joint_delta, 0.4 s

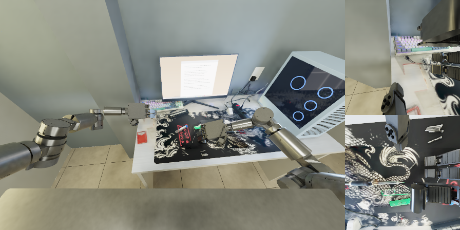R joints -67 77 -117 83 77 -68 95, 449 -250 40, 4 -29 -96, -55 -80 22, 59, tips -61 -58 142, -74 -124 141, -51 -145 140, -5 -90 65. L joints -139 -87 -157 2 -21 -75 -12, 613 196 75, 38 22 -90, 57 -82 4, 89, tips -60 65 141, -78 163 130, -56 190 129, -11 105 33. Torso joints 28. Base. Camera 57 -1 686, 69 -1 -72, 0 -100 1

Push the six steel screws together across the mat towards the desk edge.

R502493508495506495494502t501500500i500501500m500500500r500500500 L500500500500500500500502t500501500i500500500r500500500 B500500500
